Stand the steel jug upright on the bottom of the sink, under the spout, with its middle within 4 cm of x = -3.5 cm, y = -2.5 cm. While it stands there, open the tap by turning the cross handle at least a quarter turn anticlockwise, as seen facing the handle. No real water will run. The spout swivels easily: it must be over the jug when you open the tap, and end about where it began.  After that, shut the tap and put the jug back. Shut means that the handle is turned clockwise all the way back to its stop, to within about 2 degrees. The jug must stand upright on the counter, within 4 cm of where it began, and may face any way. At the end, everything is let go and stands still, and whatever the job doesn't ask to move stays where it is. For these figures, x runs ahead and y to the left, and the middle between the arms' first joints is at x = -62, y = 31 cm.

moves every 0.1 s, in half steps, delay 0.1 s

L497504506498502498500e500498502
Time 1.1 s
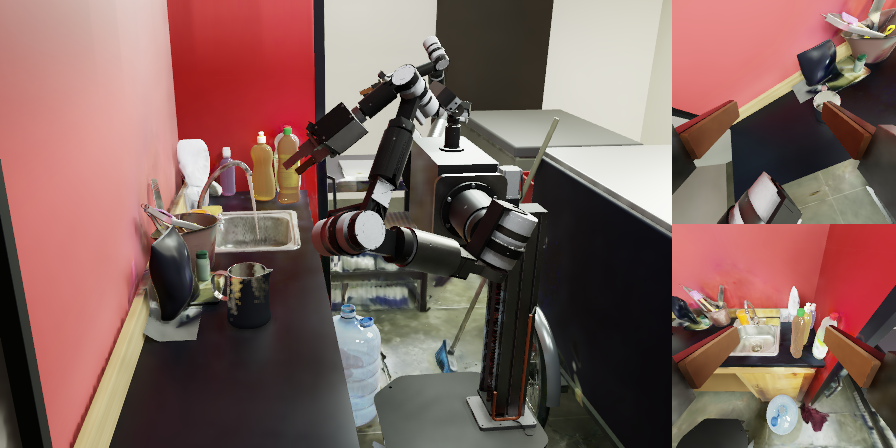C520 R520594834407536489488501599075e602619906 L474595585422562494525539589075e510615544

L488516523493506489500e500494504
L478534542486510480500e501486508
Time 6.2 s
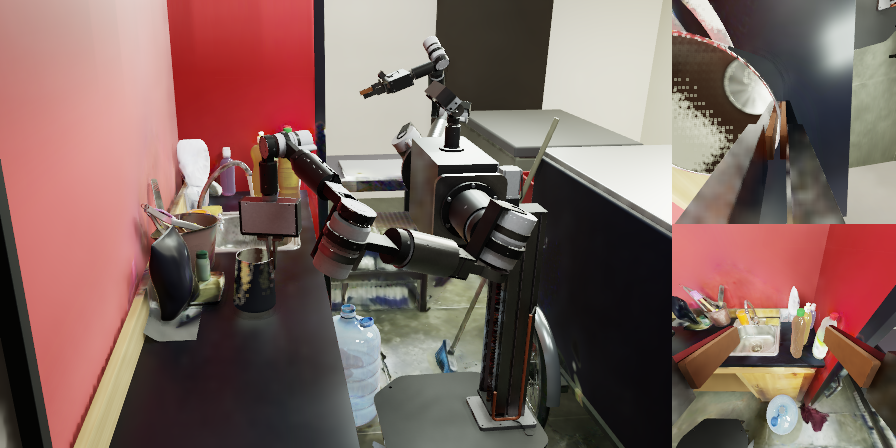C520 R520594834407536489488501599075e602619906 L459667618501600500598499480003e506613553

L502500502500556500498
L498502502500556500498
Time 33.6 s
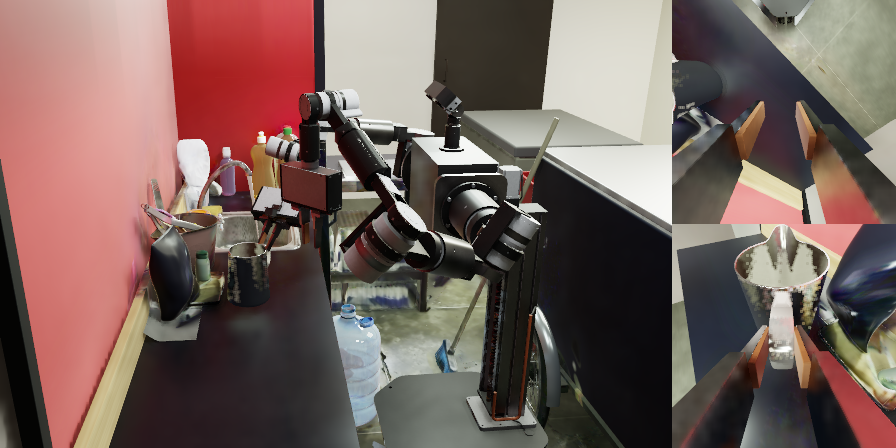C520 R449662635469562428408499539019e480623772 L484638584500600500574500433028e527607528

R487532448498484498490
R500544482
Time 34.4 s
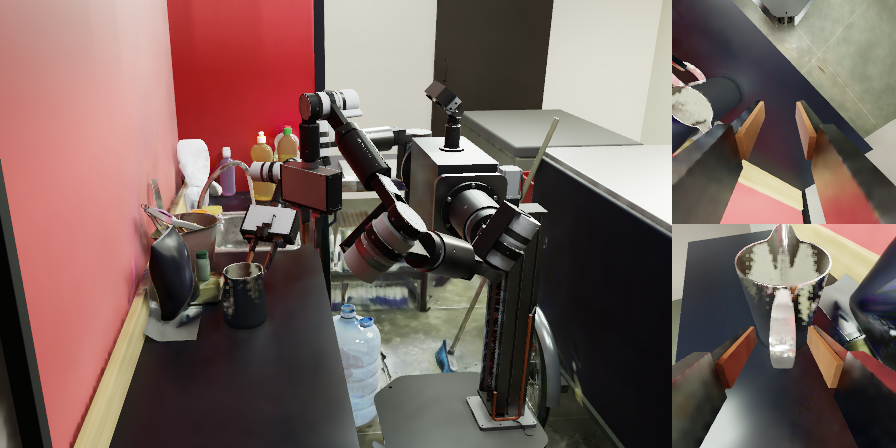C520 R446671625477561425405500530045e483634764 L484638584500600500574500433028e527607528

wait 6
R505482513
R509464527
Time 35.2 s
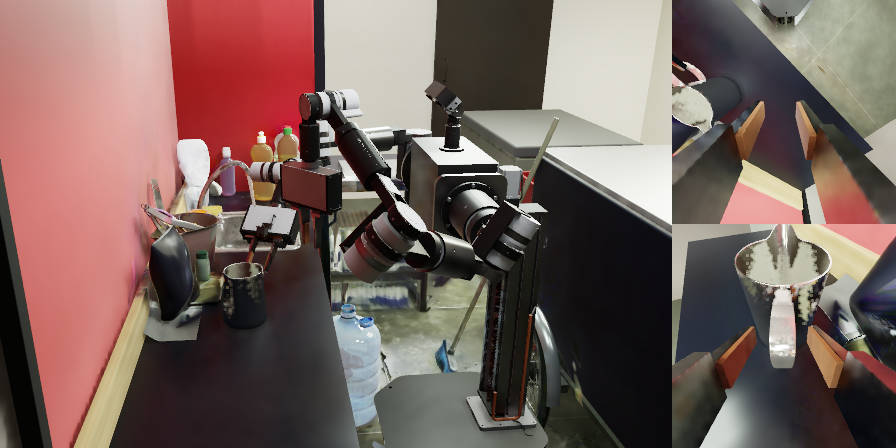C520 R447670626477561425405500530045e482633765 L484638584500600500574500433028e527607528

R510446541
R511434547
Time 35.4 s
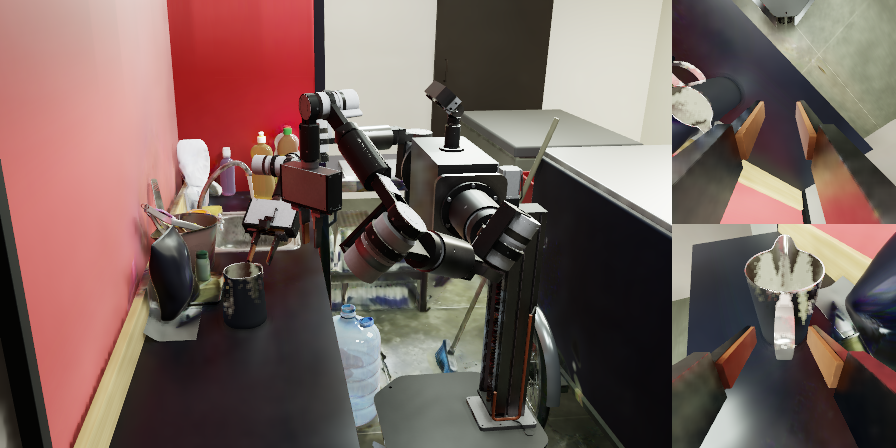C520 R448666629477562425404500530045e481630768 L484638584500600500574500433028e527607528

R510442541
R509454533
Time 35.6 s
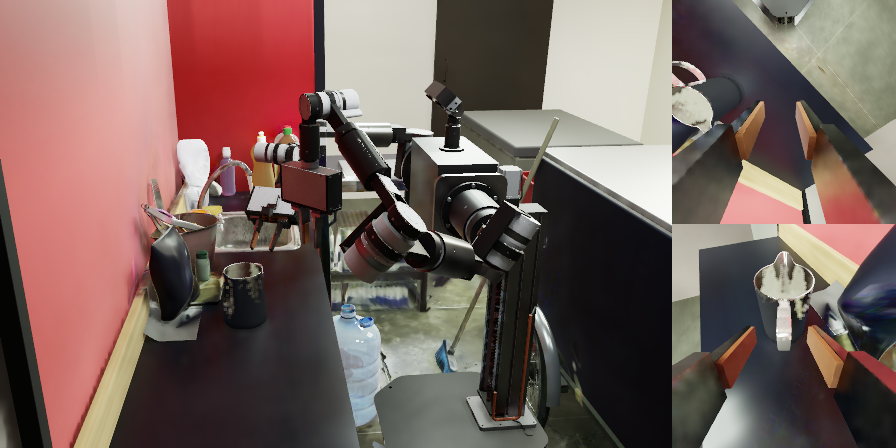C520 R450659634477562425404500530045e479626773 L484638584500600500574500433028e527607528

R504476517
R500494504
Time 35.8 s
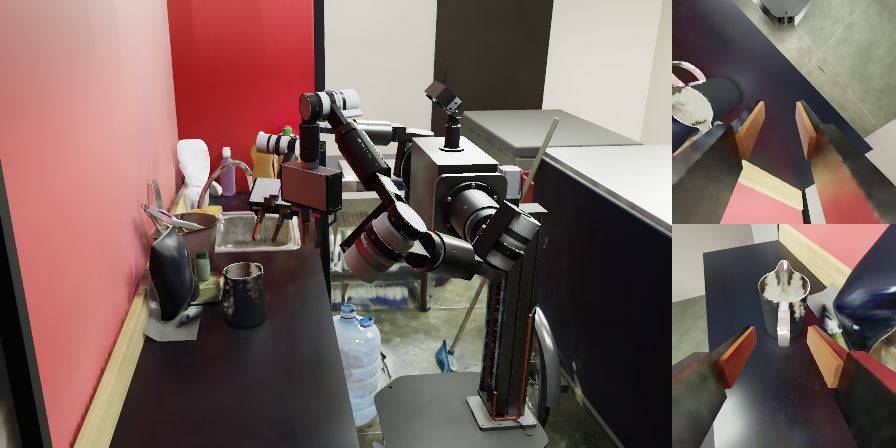C520 R450655637477562425405500530045e478623776 L484638584500600500574500433028e527607528

R500498500
hold
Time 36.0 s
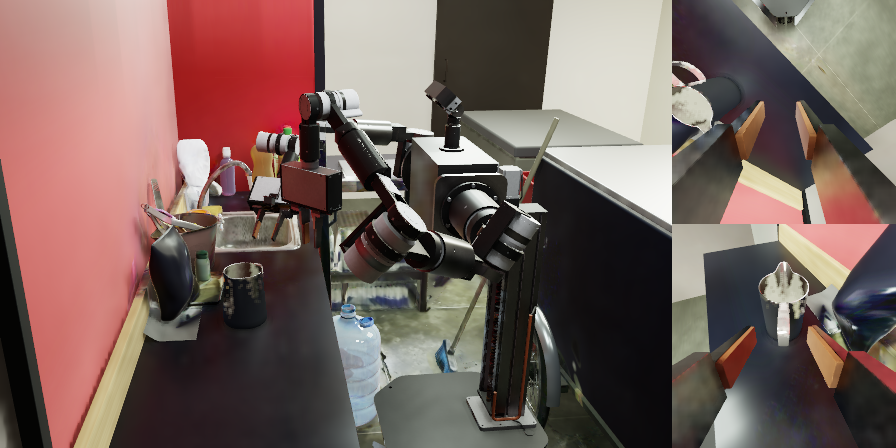C520 R450655638477561425405500530045e478623777 L484638584500600500574500433028e527607528

hold
hold
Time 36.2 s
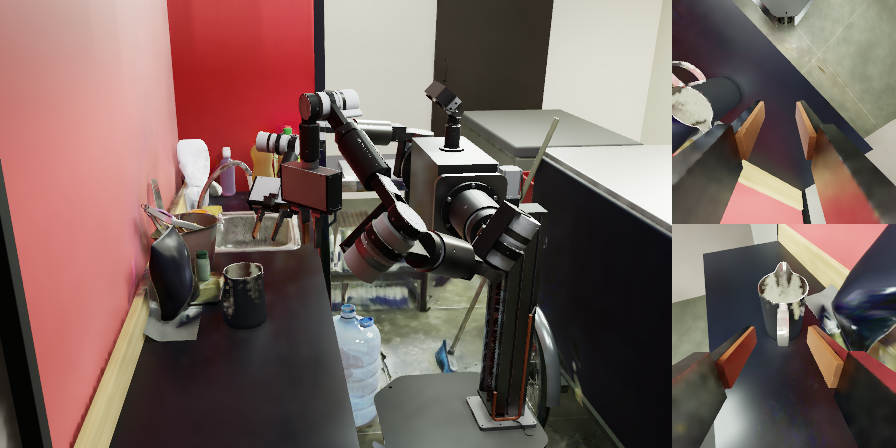C520 R450655638477561425405500530045e478623777 L484638584500600500574500433028e527607528

hold
hold
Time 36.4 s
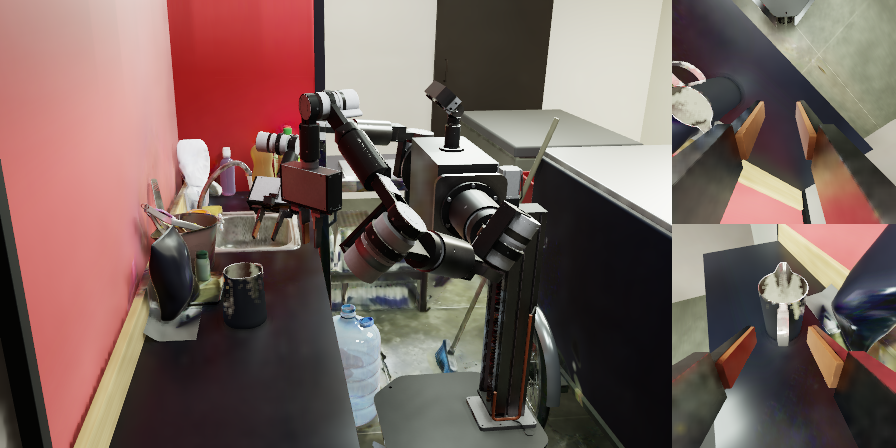C520 R450655638477561425405500530045e478623777 L484638584500600500574500433028e527607528

hold
hold
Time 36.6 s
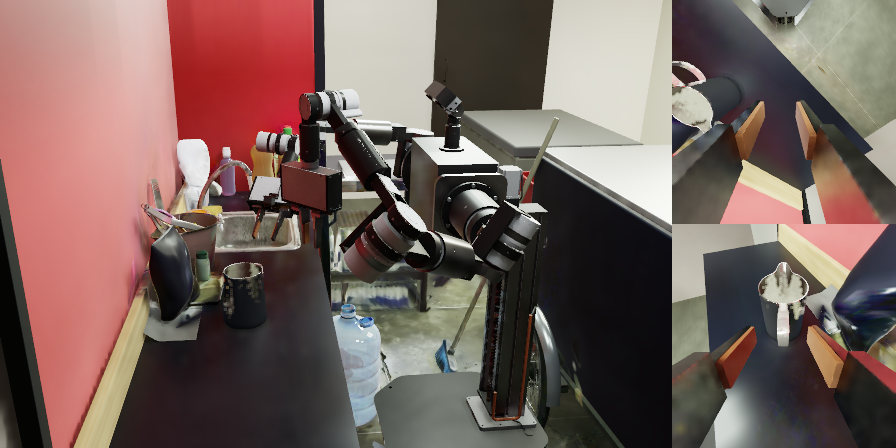C520 R450655638477561425405500530045e478623777 L484638584500600500574500433028e527607528

hold
hold
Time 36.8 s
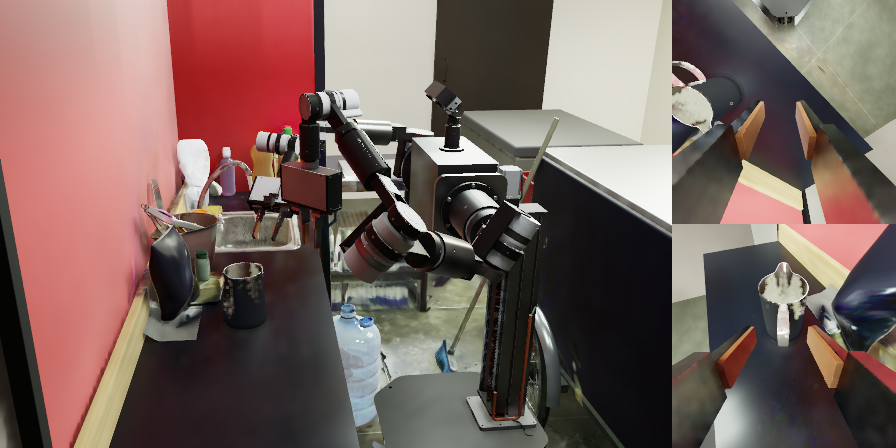C520 R450655638477561425405500530045e478623777 L484638584500600500574500433028e527607528

hold
hold
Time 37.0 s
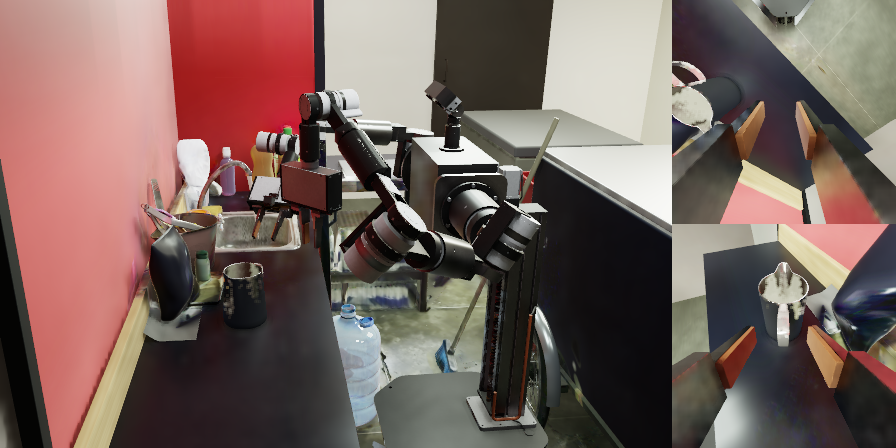C520 R450655638477561425405500530045e478623777 L484638584500600500574500433028e527607528

done
